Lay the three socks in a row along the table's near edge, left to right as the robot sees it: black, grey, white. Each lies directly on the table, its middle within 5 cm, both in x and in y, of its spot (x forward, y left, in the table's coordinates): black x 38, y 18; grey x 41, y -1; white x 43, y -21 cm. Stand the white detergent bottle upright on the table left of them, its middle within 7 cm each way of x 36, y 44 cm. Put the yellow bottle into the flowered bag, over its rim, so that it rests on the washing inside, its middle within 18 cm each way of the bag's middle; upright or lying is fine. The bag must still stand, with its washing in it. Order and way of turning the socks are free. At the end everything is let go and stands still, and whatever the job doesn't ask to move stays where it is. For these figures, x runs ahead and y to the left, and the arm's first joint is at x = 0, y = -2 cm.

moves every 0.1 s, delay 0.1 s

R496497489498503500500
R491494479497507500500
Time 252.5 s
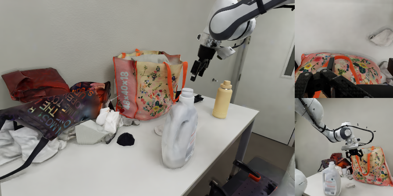C519 R562542443490596527436515424088e628456323

R486490465495510500500
R482486456493513500500
R483483454493513500500
R484482453493514500500
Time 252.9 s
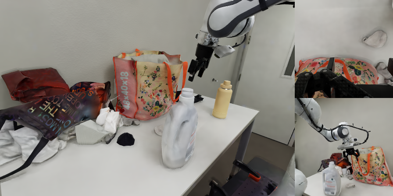C519 R558541435493597523430512429088e628456321

R484483454493515500500
R485484455493515500500
R484485455493515500500
R483485454493516500500
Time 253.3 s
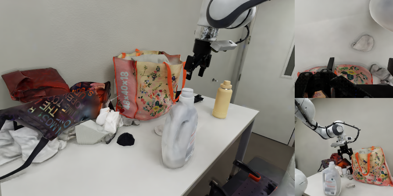C519 R552537420496598517421507440088e630457316

R484486456493515500500
R483487455492515500500
R484489455492515500500
R484490458493515499500
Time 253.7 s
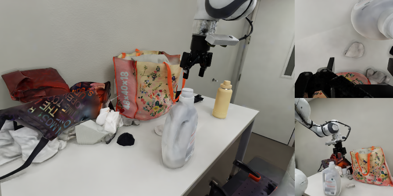C519 R548535408498599511414504450088e630458313

R489492468494512499500
R490494473495510499500
R492497476495509500500
R493498478496509500500
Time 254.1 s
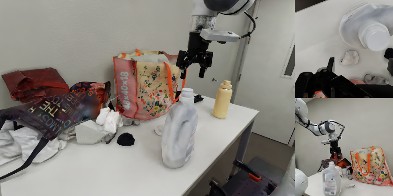C519 R544535399499600506409502459088e630458312

R493498479496508500500
R495498481497507500500
R496498483497506500500
R497498485497505499500
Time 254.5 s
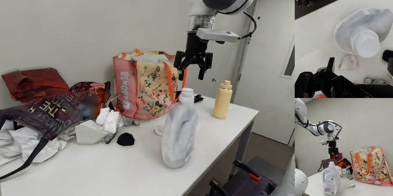C519 R541535394499600503406501465088e630458311

R497498485497505499500
R497498485497505500500
R497498486498505500500
R498497489498504500500
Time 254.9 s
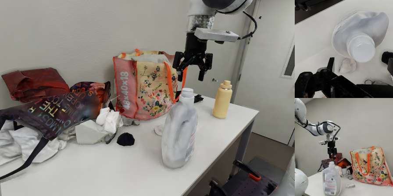C519 R540536392500600501405500468088e630458311

R500497491498503500500
R501497493
R501497493
R501497494
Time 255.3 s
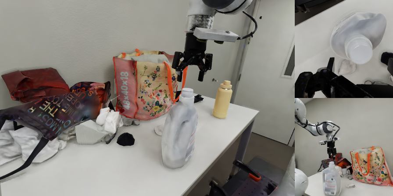C519 R540536391500600501405500469088e630459311

R501497494
R501497495
R501497497
R500497498
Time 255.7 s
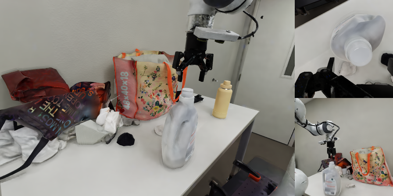C519 R540536389500600499405499470088e630459311

R500498499
hold
hold
hold
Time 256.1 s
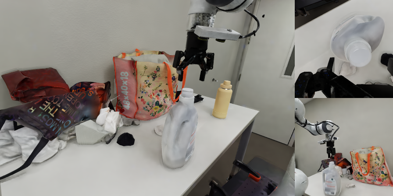C519 R540535389500600500404499470088e630459310

hold
R498514501
R497526502
R497527502
R496531504
R496530504
R496529504
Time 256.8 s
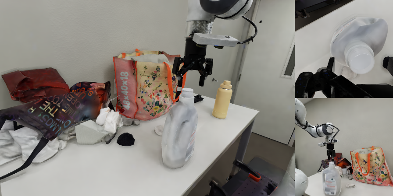C519 R540542388501600498405501470088e629458311

R496527504
R497523504
R497520504
R497518504
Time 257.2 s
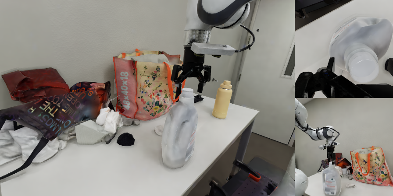C519 R540548389501600498404501470088e628458312

R496517504
R496516504
R496516503
R497514503
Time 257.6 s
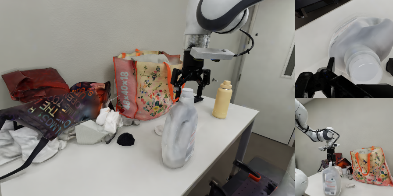C519 R540550389501600498404501470088e628458313

R497511503
R497508504
R496507504
R496506504
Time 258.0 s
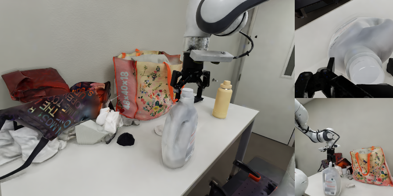C519 R540552389501600498404500470088e628458313

R498506502
R499504501
R499502500
hold
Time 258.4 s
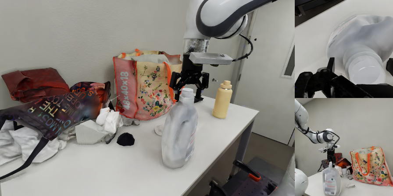C519 R539553389500600499404500470088e627458313

hold
hold
hold
R500499500500500500460
R500499500500500500460
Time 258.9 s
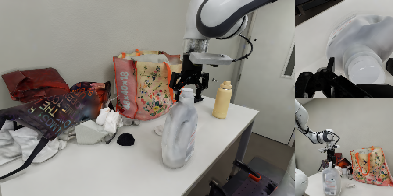C519 R539554389500600500404500470086e627458313

R500499500500500500460
R500499500500500500460
R500499500500500500460
R501500500500500499460
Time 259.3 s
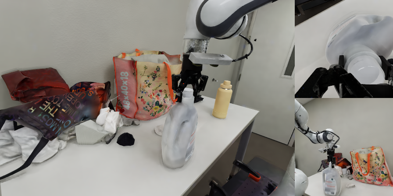C519 R539553389499600500404499470059e627458313

R501500500500500499460
R501500500500500499460
R496489496
R490478491
R480472482
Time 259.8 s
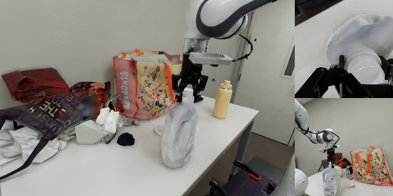C519 R539553389500600500404500471059e627458313

R471467475
R465465472
R462471470
R461478470
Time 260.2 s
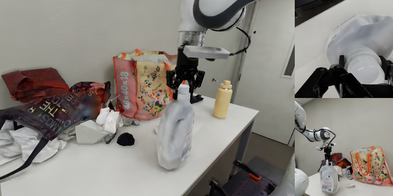C519 R530547381500600501404500470059e627458313

R460484470
R471487479
R470488479
R468488478
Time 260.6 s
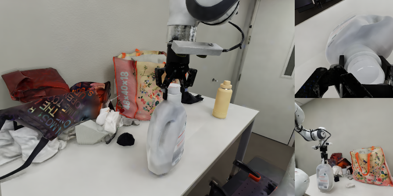C519 R522546373500600501405501470059e624457314

R463487473
R470487479
R468486478
R466486477
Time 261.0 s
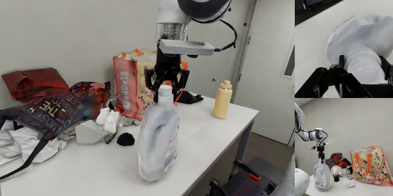C519 R514546366501600501405501470059e621456317

R461486474
R469487480
R467488479
R465488479
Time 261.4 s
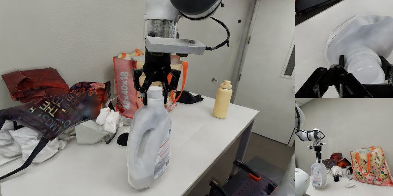C519 R504546357500600500404500470059e616456320

R461487476
R468487483
R467487483
R465488483
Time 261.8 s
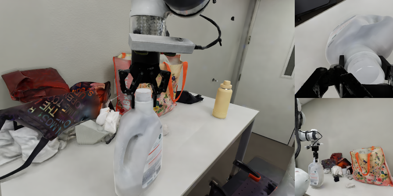C519 R496546349500600499404500471059e610455324

R460487479
R468488484
R466489483
R465489482
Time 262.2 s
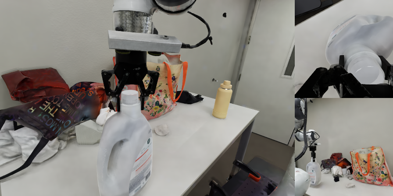C519 R488545343500600499404500470059e605456327

R463489481
R468489484
R474496488
R480501493
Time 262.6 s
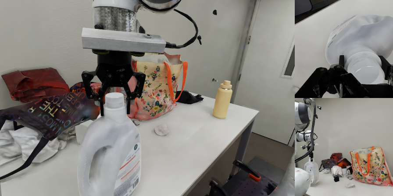C519 R479546336500600499404499470059e598457332

R484503497
R485503498
R486500499
R487498501
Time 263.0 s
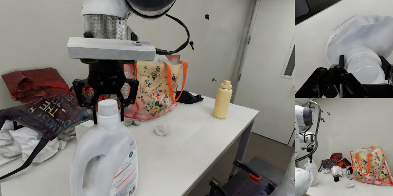C519 R477550334502600498404501471059e594458335

R489497502
R490498503502499502490
R491499504502499502490
R492500504502500502490
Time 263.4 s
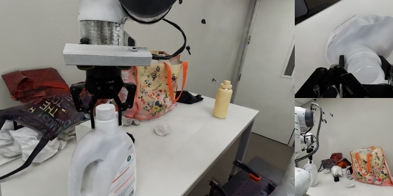C519 R476552333502600498405501470059e592459336

R493498504502500502490
R493495504502500502490
R494495504503500502490
R494494504503500502490
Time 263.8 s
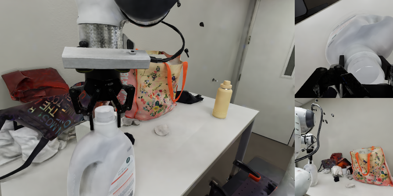C519 R476553333502600498404501470059e591459337

R494494504503500502490
R494494505502500502490
R495495504
R496495503
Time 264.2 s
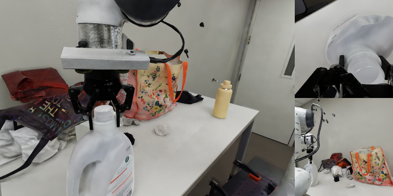C519 R475553333501600499404501470058e591459337

R498495502
R499496502
R500498501
hold
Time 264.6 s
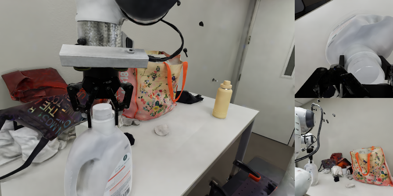C519 R474552334500600500404500471058e591459337

hold
hold
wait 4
R501499500500500500530
R501499500500500500530
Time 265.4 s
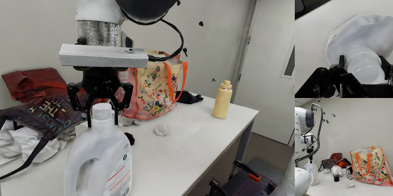C519 R474552334500600500404500471058e591459337

R501499500500500500530
R502501500500500500523
R504504500500499499514
R505507500500499498505
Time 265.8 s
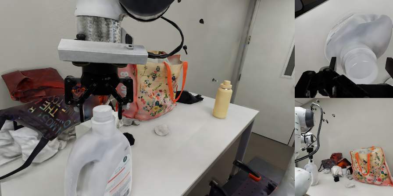C519 R473550334499600500404499471089e592459337

R505507500
R504506500
R502505500
R501503500
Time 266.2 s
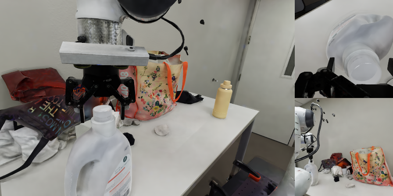C519 R474551334500600500404500471088e592459337

hold
hold
hold
R499487500
R499473500
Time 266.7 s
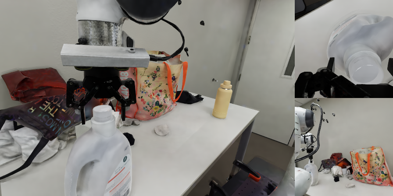C519 R474552334500600500405500470088e592459336

R500454509500498501500
R501440518501495502500
R504449531501492503500
R506464539501489504500
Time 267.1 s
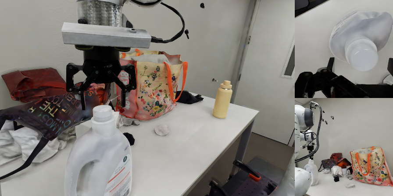C519 R474542338500600502406501467088e593458336

R508481544501488504500
R509496545502487504500
R510505544502486504500
R509511543502486505500
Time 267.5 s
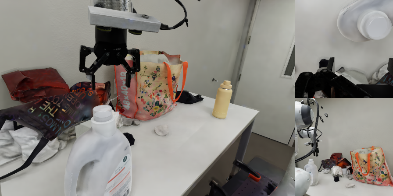C519 R476535353497600505412500453088e597457335

R506508529502490505500
R506512528502490506500
R506516529502489506500
R507521534503487507500
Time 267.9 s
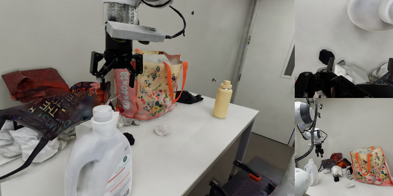C519 R478540364494600506418499442088e598457336

R506516526502491506500
R506519525502491506500
R506522525503489506500
R507527528503487507500
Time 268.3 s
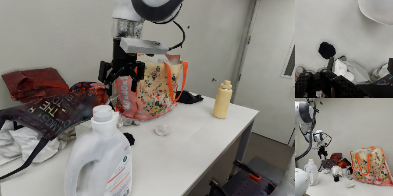C519 R479547372491599508426498433088e599457336

R506520522503491506500
R507522523503491506500
R505524523503490506500
R506530527503488507500
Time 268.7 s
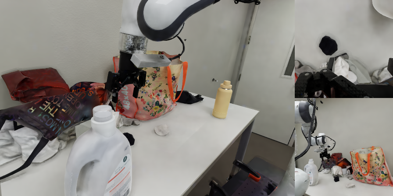C519 R481555380487599509434498425088e599457338

R504523521502491506500
R503526522502491506500
R502528523502490506500
R502532527503488506500
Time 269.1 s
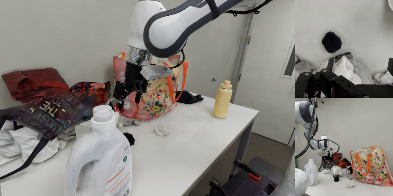C519 R484562386483598510441498419088e599457339

R501525521502491505500
R500527522502491506500
R499528524503490506500
R500533527503489506500
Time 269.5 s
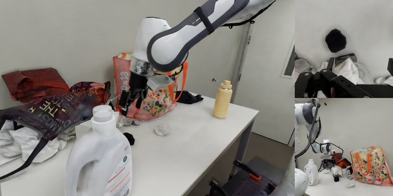C519 R485572393479597510452498412088e596458344

R500525522502492505500
R499528522502492505500
R497530523503491506500
R496533523503491506500
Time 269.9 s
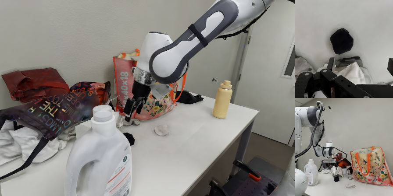C519 R486580399476597509459499409088e594460349

R497528520502493505500
R495526517502495504500
R493521514502496504500
R491518512502497504500
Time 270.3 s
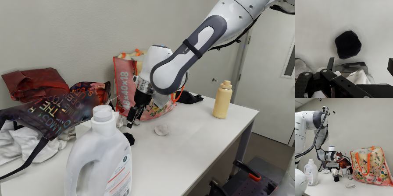C519 R487591404473596508467499406088e590463356

R490515511502497504500
R490512511502498504500
R490509511502499504500
R490507510502499503500
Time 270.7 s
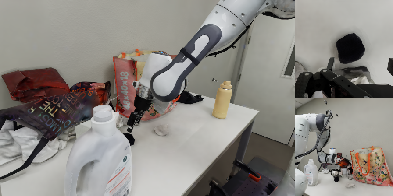C519 R486596405472596508469499405088e587465359

R490506510502499503500
R490506509502499503500
R489506509502499504500
R490504507501499504500
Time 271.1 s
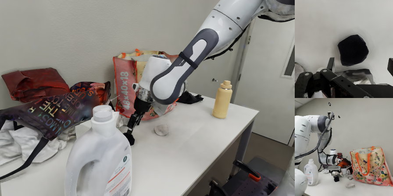C519 R486598407472596509470500405088e586467361

R490501506501500503500
R491498506501500503500
R491497506502500503500
R492497505502500503500
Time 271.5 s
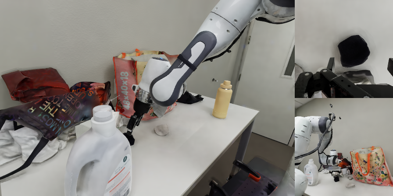C519 R486599407472596508471500404088e585468362

R492497505501500503500
R494498504
R495499503
R497500501
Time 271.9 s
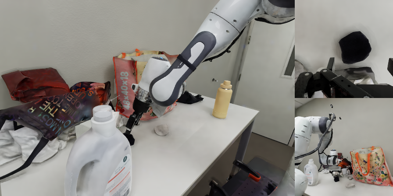C519 R484599408470595509471500404088e585468362

hold
hold
hold
hold
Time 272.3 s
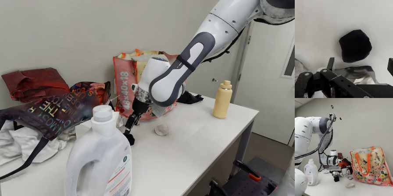C519 R484599408469595509471500404088e584469364

hold
R498512502500498500500
R495523503500496500500
R494524503500496500500
R493527504500497500500
R492526506
R492524506
